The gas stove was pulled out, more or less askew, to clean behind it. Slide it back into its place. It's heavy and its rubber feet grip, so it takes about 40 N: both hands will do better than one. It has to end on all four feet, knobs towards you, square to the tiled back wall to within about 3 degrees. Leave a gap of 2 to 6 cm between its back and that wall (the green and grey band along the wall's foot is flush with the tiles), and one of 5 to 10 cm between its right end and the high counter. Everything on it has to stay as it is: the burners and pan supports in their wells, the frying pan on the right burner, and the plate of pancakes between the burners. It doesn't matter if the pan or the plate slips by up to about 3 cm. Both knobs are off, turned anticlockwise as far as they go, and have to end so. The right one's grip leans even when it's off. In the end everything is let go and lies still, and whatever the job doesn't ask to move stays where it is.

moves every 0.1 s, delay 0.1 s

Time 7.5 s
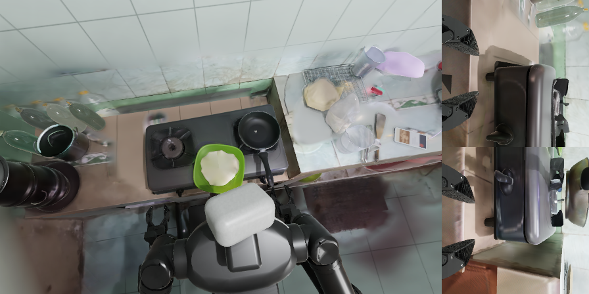C573 R576795283487535593599498514061e597708172 L411795257485538591599501515062e434704149

R499506504e506507509 L503506502
R498503504 L503505501e493503504
R498503503 L501504502e490502504
R499503504501501500500 L503504503
R500504504 L502504503500499499500
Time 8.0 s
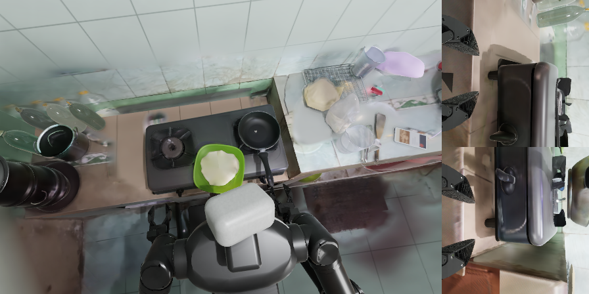C573 R575798284488534593599498514061e597711175 L412797258484537592599501517062e433706151

R499503504e503505506 L501504502
R499502503e505504506 L501504502
R499502503 L501504501e494503504
R500502503 L501504501501499500500e494503504
R500501503 L501503502
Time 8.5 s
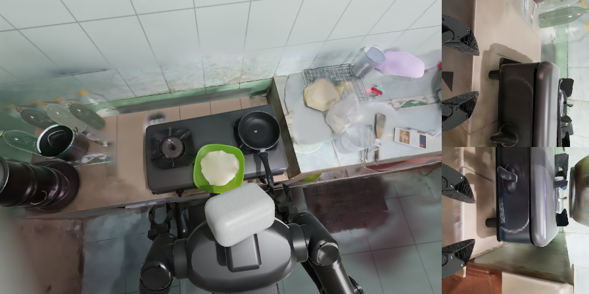C573 R575799285488534593599498513061e598712177 L412799259483536592598501518062e432708152

R499501503501501500500 L501503502
R499502502 L500502502
R499502502e503503505 L501502501
R500501503e504503505 L501502501
R499501503 L501502502
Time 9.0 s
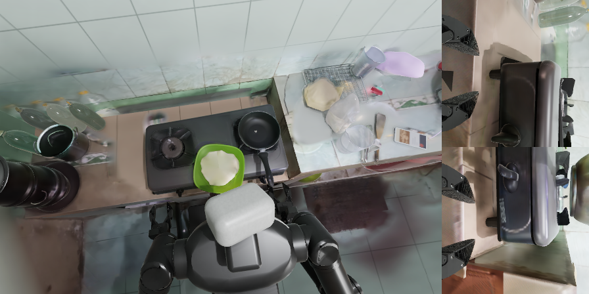C573 R575800286489533594599498512061e598714178 L412800259483536592598501518062e431709153

R499502502 L501502502500499500500
R499502502 L501502501
R499502502 L501503501e495502503
R499502502 L501503501e494502504
R499501502501500501500 L501502502
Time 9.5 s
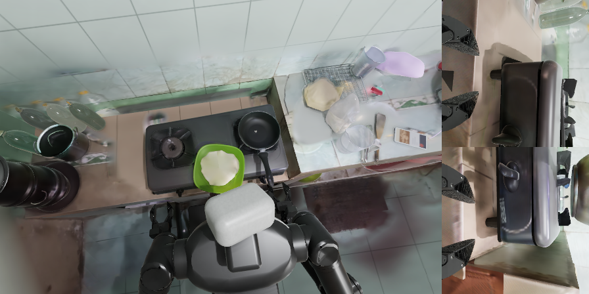C573 R575801287489533594599498512061e598715178 L412801260482536591598501519062e431710154

hold
hold
hold
hold
R500501505 L499501504
R499503510 L498502510
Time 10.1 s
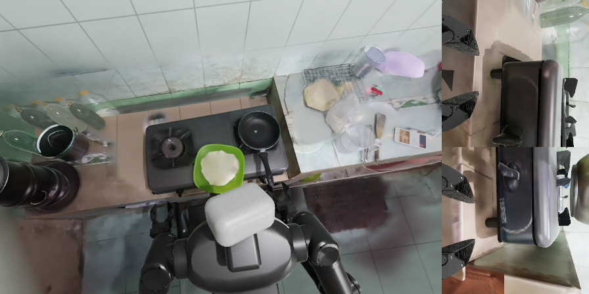C573 R574801288489532594599499512061e597716180 L412801261482536591598501519062e430711155

R498504515 L497504515
R498504517 L497504517
R498504518 L497504517
R499503514 L498503513
R498503513 L498503513
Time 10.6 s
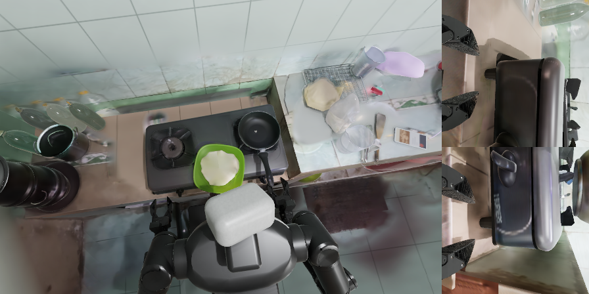C573 R574803296489532594599499512061e597719183 L411803268482536591598501519062e429714158

R498504515 L497504515
R498503517 L496503517
R499503514 L497503513
R499503514 L498503513
R498504515 L497504515
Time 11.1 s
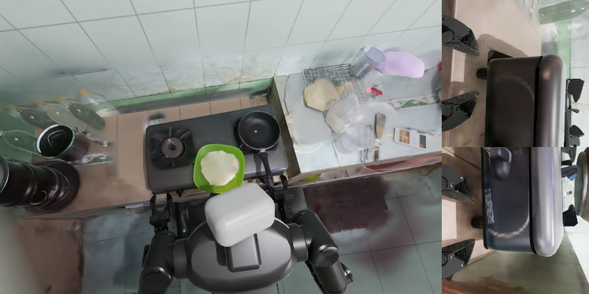C573 R573805303489533594599499512061e596723187 L410805275482536591598501519062e428718161

R498503517 L496503517
R498503514 L497503514
R499503512 L498503512e504508507
R499503512 L498504511e504508507
R499502510500500500481 L497502510501499500481
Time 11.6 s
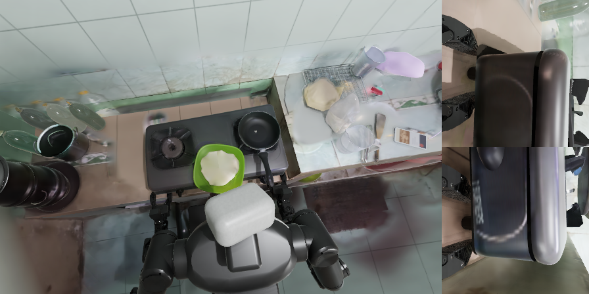C573 R572806310489532594599499512061e596726191 L408806282482536591598501519062e428721165

R499502508500500500481 L497502508500499500481
R499502504499500500460 L499501504500500500460
R500501501500500500462 L500499500500500500462
R500499499500500500473 L500499497500500500473
R497498497500500500483 L500499495500500501484
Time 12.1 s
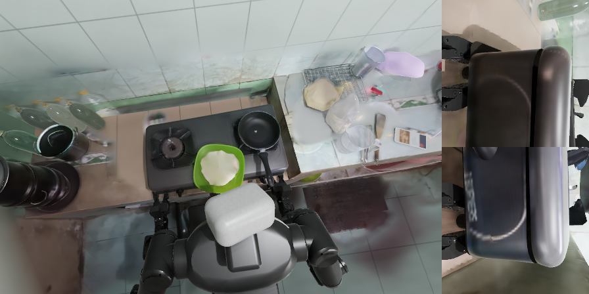C573 R573807312490533594599499511028e595727192 L408806284482536592598500519027e428722166

R497489499501499500483 L499491496501500501484
R496481503503499500483e509494497 L498484499502499501484
R494473508505499501490 L496478504503499501490
R492463514507499501490e508494497 L494469510504499501490e496492493
R489460518508498502490 L492468514506500502490
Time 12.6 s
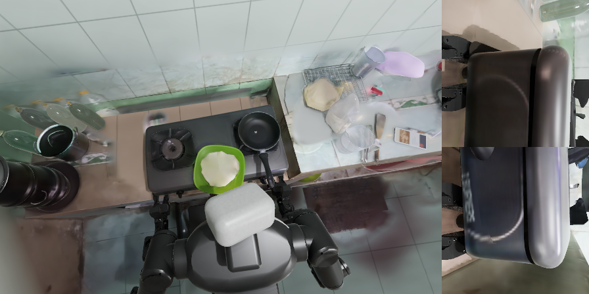C573 R573804311491534594599498510028e597726191 L408804282481538591598501520027e428721165

R486463521508497502490 L489472517506500502490
R484465525508497502490 L486475522506500502490
R483467527509496503490 L485477526506500502490
R483469530509496503490 L484479527506499502490
R481465535510496503490e496510512 L484480528506500502490
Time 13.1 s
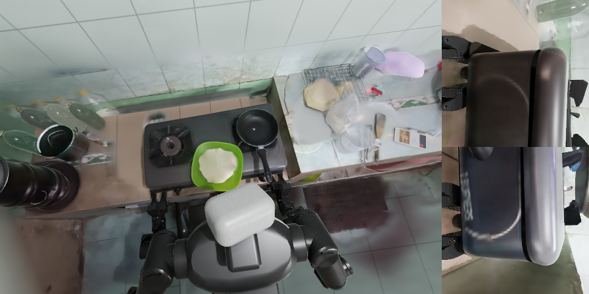C573 R570803314488534593599499513027e598725191 L405803286482538591598501520027e426720165

R481465537509496503490 L484477530506500502490
R480458545511496503490e495512516 L485476529506500502490
R479457551511496503490e494514519 L485476529507499502490
R479456554512497503490e494515521 L483472534508499501490e497508512
R480455558512497503490e493516522 L484469536508499501490e497509512
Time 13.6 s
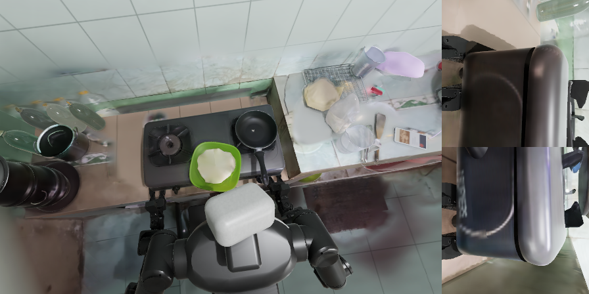C573 R568805313487536592599500514027e598726192 L403805289482539590598501519027e424723168

R479450557513497504490e494515521 L483466538509499502490e497509513
R479450566513497503490e493518526 L486470534509499502490
R483454556512498503490 L487472528508499502490
R483456543511497503485e497510517 L486482524505500501490
R481454546512496503486e497511519 L484481527505500501490
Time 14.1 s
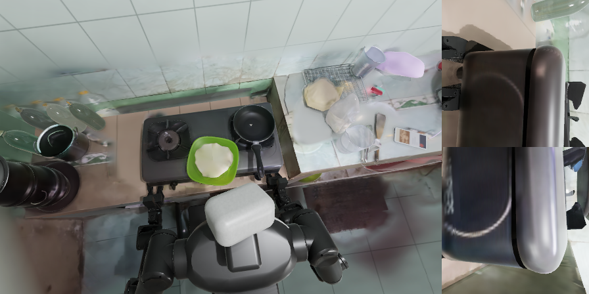C573 R564804319484535592599502516025e596729197 L399803296482537591598501518026e424725172

R478453555512496502486e496513524 L483479528505499501490
R479452554512496502490e496513524 L482477528506499501490
R481456547511496503490 L481476527506499502490
R475456536511496504490e497508516 L474476533506499502490e492507517
R475456537511495503490 L474476532505499502490
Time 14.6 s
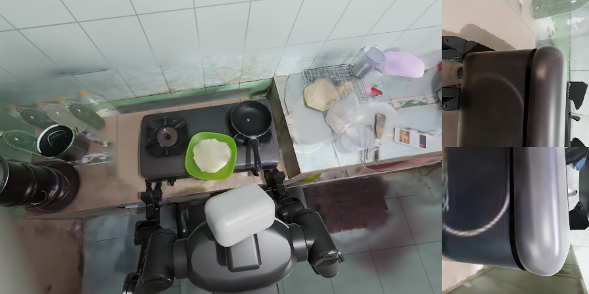C573 R559803329481534592598502520024e595732202 L395801304483535592598501518027e422727176

R482462532510497503490 L481482523504499502490
R482460537510497503490e497508518 L482483521504499502490
R482462533509497503490 L479480526505498502490e496506515
R480457529510496504490e498505513 L480483522504498502490
R481454531511496503490e501504513 L479479524505497502490e497506514
